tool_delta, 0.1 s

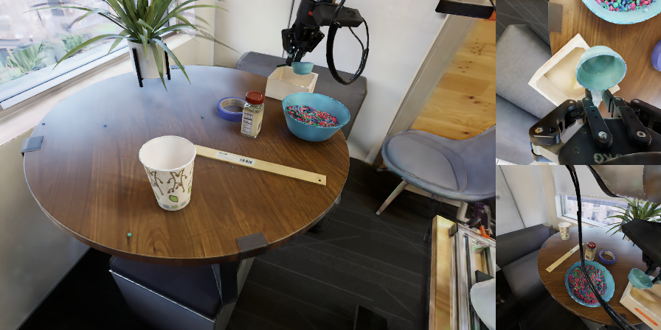R 161 273 779, -13 98 14, -88 -5 -47, 24. Camera 390, 7 66 74, 100 -10 0

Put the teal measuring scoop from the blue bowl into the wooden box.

R474473499508500511476
